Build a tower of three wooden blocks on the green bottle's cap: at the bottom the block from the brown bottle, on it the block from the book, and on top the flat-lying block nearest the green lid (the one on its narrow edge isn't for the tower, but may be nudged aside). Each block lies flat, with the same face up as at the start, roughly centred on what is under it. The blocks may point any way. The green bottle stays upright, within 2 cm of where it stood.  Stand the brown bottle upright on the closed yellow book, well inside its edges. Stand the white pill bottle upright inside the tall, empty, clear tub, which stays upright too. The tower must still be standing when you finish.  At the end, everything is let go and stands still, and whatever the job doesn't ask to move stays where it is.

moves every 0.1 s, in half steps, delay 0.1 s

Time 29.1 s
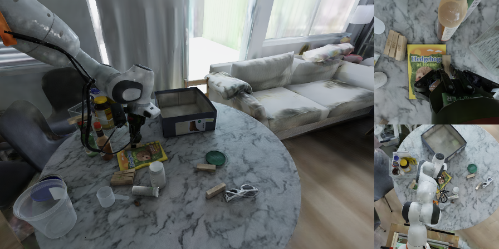C535 R440637407475596489459500591024e396506334

R495366493
R493336488
R485320485
R479314483
R463322479493500499490
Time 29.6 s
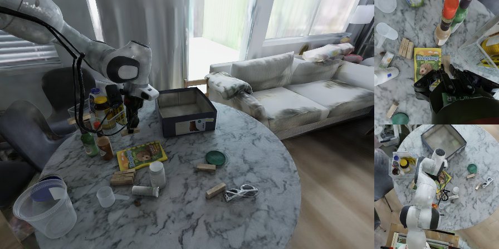C535 R439615408474596491458497591024e392497327

R447330475493502499490
R424346470492502497490
R406360465492502497490
R401398458491502495490
R407432458489504496490
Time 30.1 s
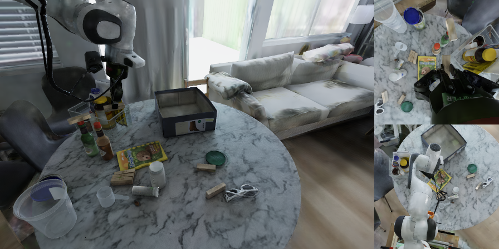C535 R428586408473596492457496590024e383487317

R431462458489504496490
R447486460489504496490
R460500463491504495490
R467504469491504495490
R472504475493504494490
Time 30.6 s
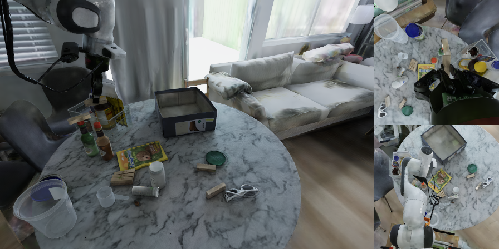C535 R414581404472596490457497590024e376481311

R477500482495504493490
R485496485497504493490
R492500486497504493490
R496502486497504493490
R497506488497504493490
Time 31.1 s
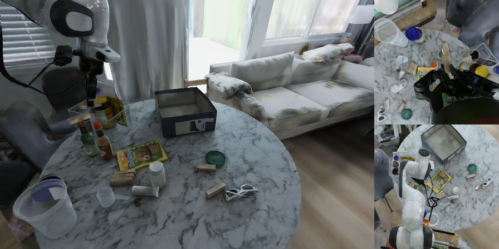C535 R410583403472595489456498590024e375481309

R498508490497504493490
R499504492497504493490
R500498491497504493490
R503494492498504495490
R503492492498506495490
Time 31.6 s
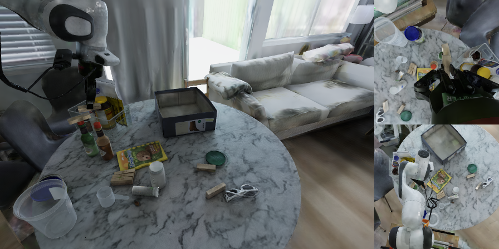C535 R409586402473596489456498590024e375480309

R505490491498506495490
R503490492498504495490
R504490494498504495490
R504494494
R502496495
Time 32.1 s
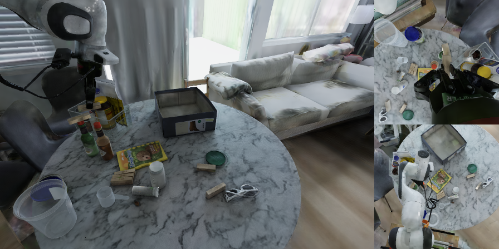C535 R409585402474596489458499591024e374480308

hold
hold
hold
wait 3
R472502497
R445502494
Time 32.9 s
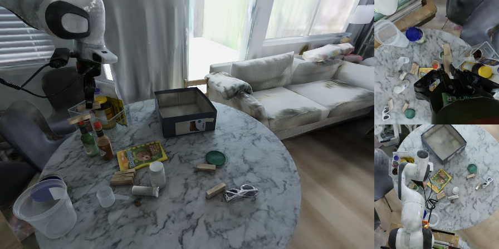C535 R409584401475596489459500591024e374480308

R428508490
R421512489
R441520489
R461526491
R482528495
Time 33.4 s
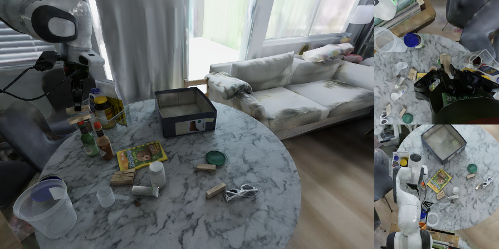C535 R398587400476596487457502590024e371478305

R492526497
R496516500
R495510504
R496504506
R497502508
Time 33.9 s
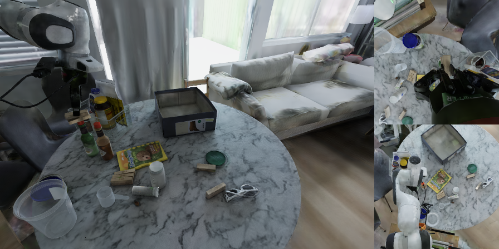C535 R397591398476596487458502591024e370478305

R496502506
R496504506
R496504506
R496504506
R497504503
R499504503
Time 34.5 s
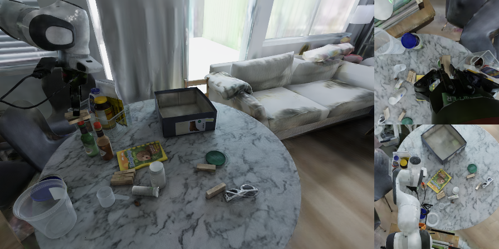C535 R397591399476596488458501591024e370478305

R501504502500498500526
R501502502500498500526
R501502502500498500526
R501502502500498500518
R501500502500498500510
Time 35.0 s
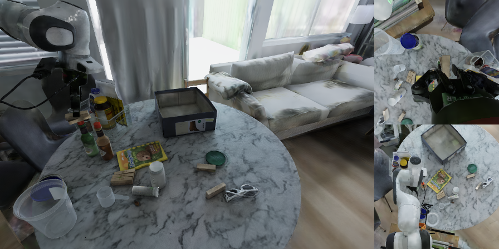C535 R397591399475596488459500591044e370478305

hold
hold
hold
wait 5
R503484501
R503468501
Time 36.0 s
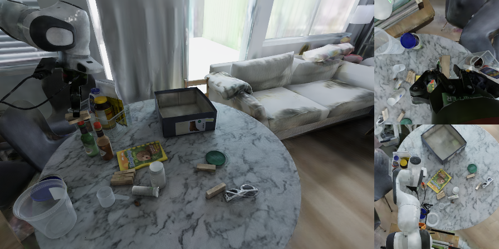C535 R397591399475596489458500591050e370478305

R505448498500498500500
R509432492498496501500
R535440480500490500500
R562456473499484498500
R583482466500480496505
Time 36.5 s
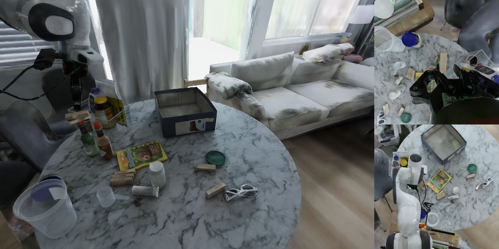C535 R399584401475596490456498590050e371478304

R593504463500478496505
R594518465498478496506
R594528470498478496500
R594534476499478494500
R596536480501478493500
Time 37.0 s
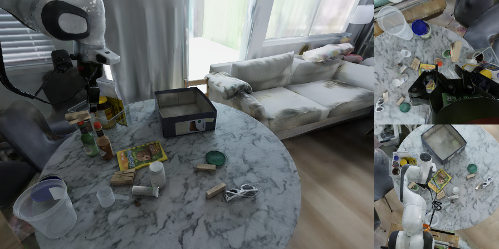C535 R415585396478597490445496584057e373479304

R597536481501478493500
R597536481501478493500
R597534481501476493506
R598534483501476493506
R598534483502476495507
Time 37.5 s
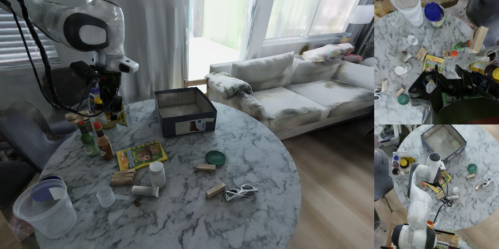C535 R430591393481598490436496576059e378481308

R598534483504478494500
R599534483504478494500
R599536483501478493500
R599534483501478493500
R598534483501478493500
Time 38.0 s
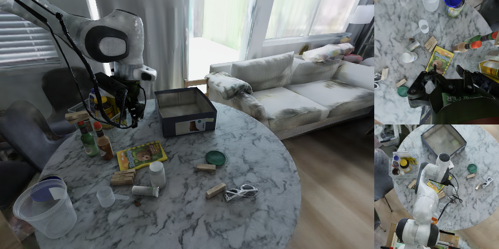C535 R447597390485598491426495567066e384484312

R598534483502478495506
R599534483502476495506
R599534483504476494507
R600536484504478494500
R600536484504478494500
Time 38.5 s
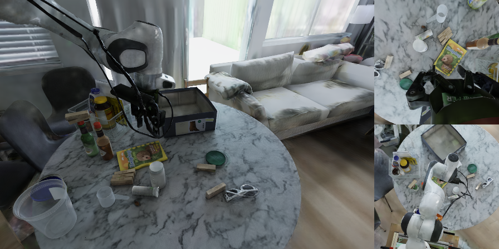C535 R465604386489599492417495555073e392490316

R598534485502478495500
R598534485502478495500
R599534487504478494500
R601536486504478494506
R601536486504478494506
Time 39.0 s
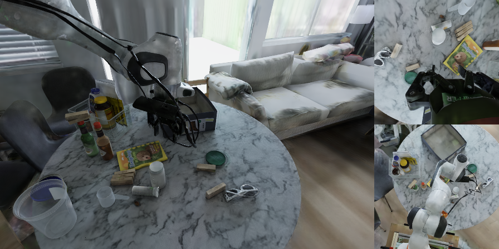C535 R482610383493600494410496543075e400496319

R599536487505478496507
R600534489505478496500
R599534491505478496500
R600536493507478495500
R598538494507478497505
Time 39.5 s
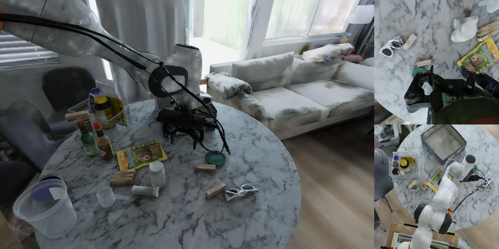C535 R499617379496600495405498530082e408504321

R592538496507480497505
R572530499505486498500
R562528501506488499500
R553524505506490499500
R546522506506490499500
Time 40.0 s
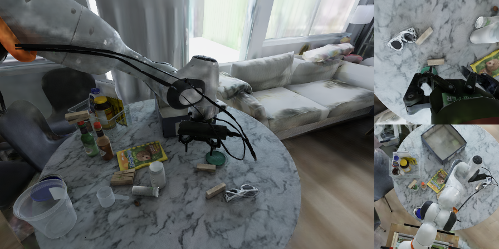C535 R512623377499600496402500519087e416514321

R541518504506492499500
R534514503504494500500
R527512501504496500500
R521512502504496500500
R517514504505496502500
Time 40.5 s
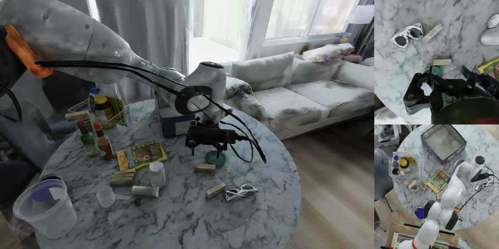C535 R517627376500600497401501515087e420519322

R516514502505498502500
R516514502505498502500
R514510502
R512506503
R509500505
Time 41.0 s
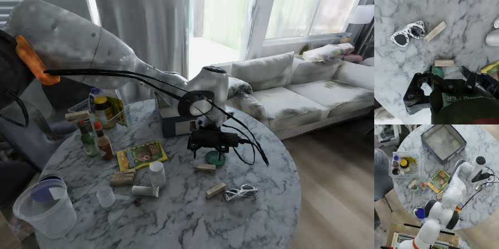C535 R519630376500600498401500513087e421522322

R506498504
R505496502
R505496502
R504496500
hold
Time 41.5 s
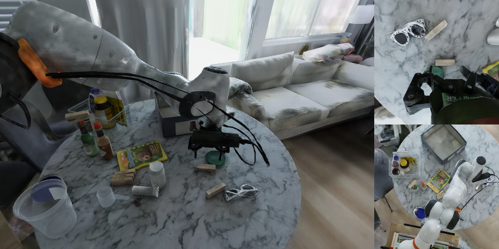C535 R520630377500600499401500513087e422523321

hold
hold
hold
hold
hold
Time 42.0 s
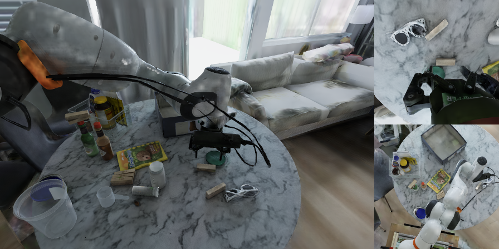C535 R521630377499600500401499513087e423523321

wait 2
R497528499
R495556498
R493572499
R496574502
R502552504
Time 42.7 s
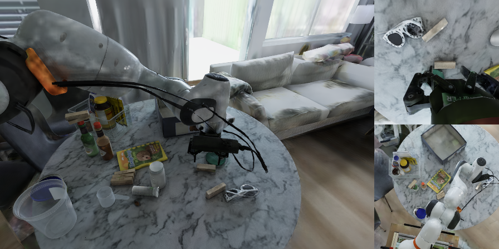C535 R519636376498600499401498513087e423525321

R505528507
R508508508502500495500
R508498509504500494500
R508498508502500495500
R505500507
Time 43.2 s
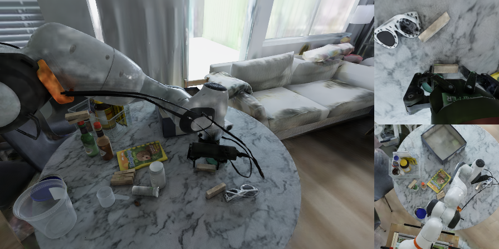C535 R519642376498600499401498513087e424528322

R502502504
hold
hold
R498504496
R498504495500500500460
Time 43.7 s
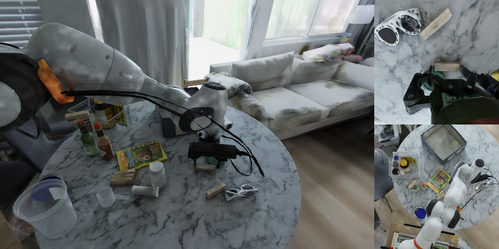C535 R520641377500600500401500512087e424528322

R498504495500500500460
R498502496500500500460
R498500496500500500460
R498500496500500500460
R498500496500500500460
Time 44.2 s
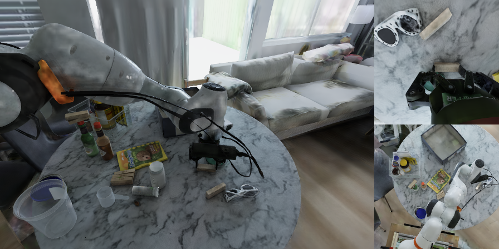C535 R520642377500600500401500513073e424528322

R498500496500500500460
hold
hold
hold
hold
R497484497
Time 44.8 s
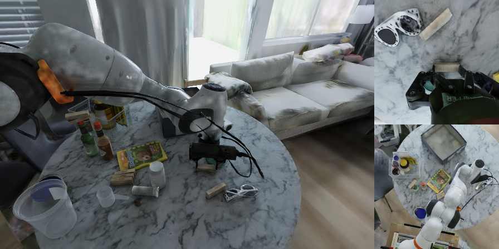C535 R520642377500600500401500513073e424528322

R497468499
R492438501
R487408506500504500490
R455380511498510501490
R420364516497516503490
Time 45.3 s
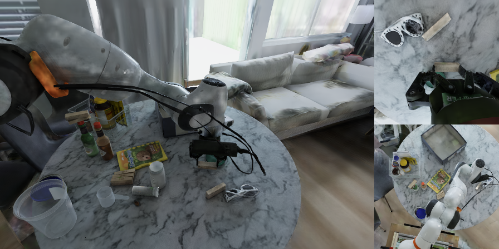C535 R520636377501600501401501513073e422524321

R384364518498522505490
R398400512498518505490
R388408508498520505490
R380412505497522503490
R368406508497524503490
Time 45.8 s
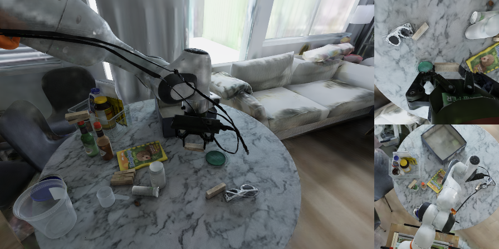C535 R507618381501600501402501520073e412508320

R358396514498526501490
R354388516498526501490
R353386514497526499490
R356388511496526500490
R373402504495522498490
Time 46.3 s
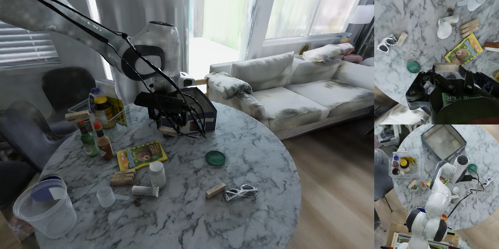C535 R481601386499600502406498534073e395491314

R393416499495520498490
R405432498495518498490
R412442499493518499490
R415450505492516497490
R413454510492516497490
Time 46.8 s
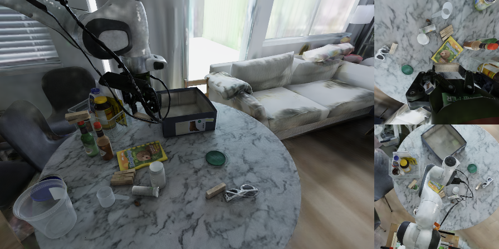C535 R461589388498600503410497544073e383482306

R411458511494516496490
R409462512494516496490
R410466509494516496490
R411470511494516496490
R411474511493516494490
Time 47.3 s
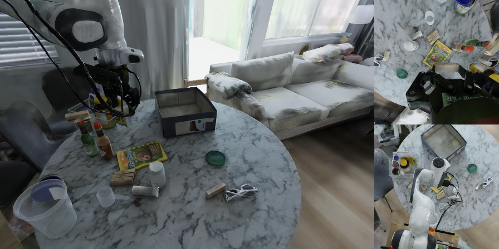C535 R443585392497600502414497551073e375478301

R412476513493516494490
R412478513495516493490
R416478513495516493490
R445480509497512493490
R454480509497512493490
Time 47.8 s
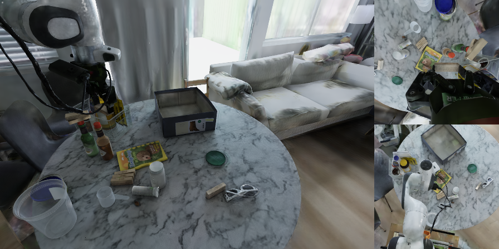C535 R425585394497600501418497558073e370476297

R461480511497512493490
R464482513499510492490
R470482516499508492490
R474480516499508492490
R482480514499508492490
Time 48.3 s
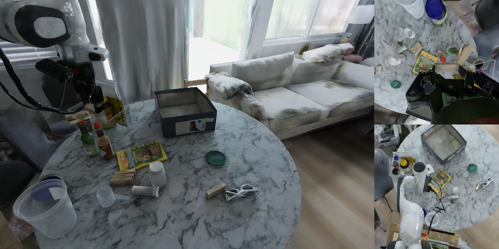C535 R416585395496600500421497561073e367475295

R487480515499506492490
R489482514499506492490
R489482516499506492490
R489482516499506492490
R489482516499506492490
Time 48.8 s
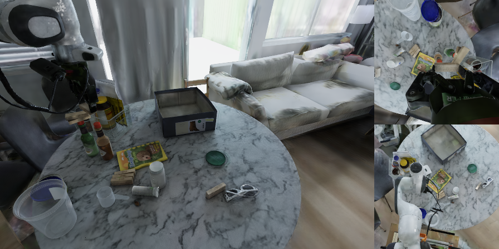C535 R411585395496600500422497563073e366475294

R496480515499504492490
R501480513499504492490
R506480513500504491490
R507482512499504492490
R507482512499502492490
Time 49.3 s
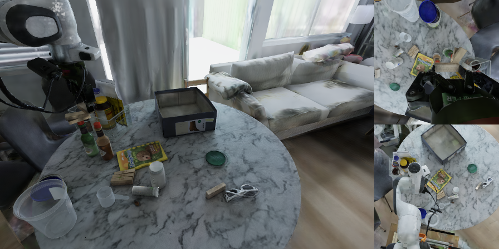C535 R409585396497600500423497563073e366475293

R507482512499502492490
R507482512499502494490
R507484510
R506490508
R506496504
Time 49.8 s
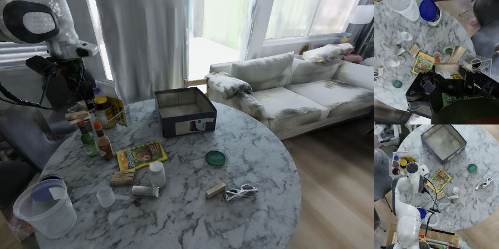C535 R410582397500600500423500564073e365475293

hold
R501504497
R501504497
R501504497
hold
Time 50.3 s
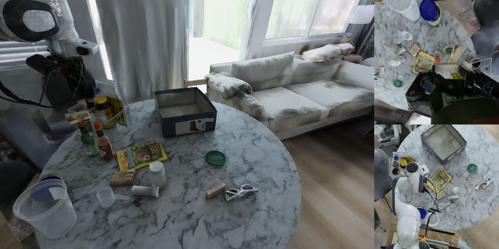C535 R410582397500600500424500564073e365475293

hold
hold
hold
hold
hold
